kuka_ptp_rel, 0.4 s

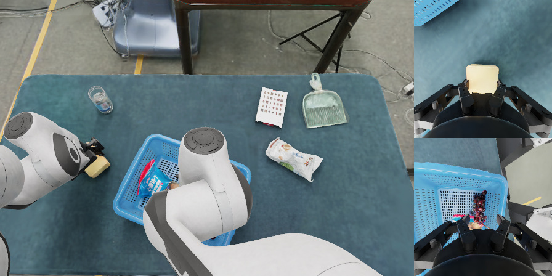R joints 8 0 27 -143 15 133 84, 335 17 135, -23 7 -97, -93 27 25, 68. L joints 6 22 7 -135 -23 159 122, 501 375 26, 8 -8 -99, -72 68 -11, 59. Camera 236 -21 862, 40 2 -92, 4 -100 -1

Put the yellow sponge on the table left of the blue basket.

R: PTP_REL {A1 0.37, A2 9.04, A3 -0.64, A4 -1.16, A5 -3.35, A6 10.08, A7 2.13}
L: PTP_REL {A1 -0.63, A2 -1.59, A3 0.83, A4 -0.38, A5 1.02, A6 -1.20, A7 -0.90}
L: GRIP(84.5)
